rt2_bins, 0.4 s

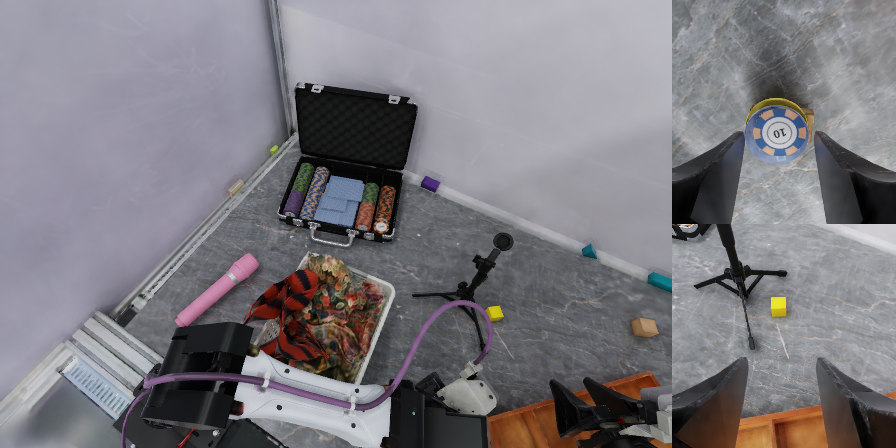R 350 -260 178, 80 57 -19, 57 -82 -1, 50. L 203 -92 56, 43 -22 -87, -48 -88 -1, 50. Camera 65 -2 786, 48 29 -83, 52 -86 0

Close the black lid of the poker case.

0 128 128 128 128 128 128 102 134 132 159 123 127 135 102
